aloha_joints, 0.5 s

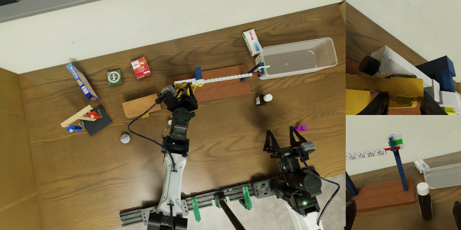R joints 5 1 2 -5 6 12, 244 -253 197, 100 -4 -8, -6 -97 -23, 95. L joints -22 101 60 19 1 -53, 482 55 193, 85 -35 -39, 5 -69 73, 26. Camera 330 135 935, 9 -1 -100, -22 -97 -1
[-0.387, 1.763, 1.046, 0.328, 0.019, -0.919, 0.28, 0.083, 0.010, 0.034, -0.093, 0.113, 0.213, 1.00]

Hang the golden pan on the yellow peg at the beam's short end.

[-0.382, 1.789, 1.048, 0.348, 0.029, -0.913, 0.00, 0.083, 0.010, 0.034, -0.093, 0.113, 0.213, 1.00]
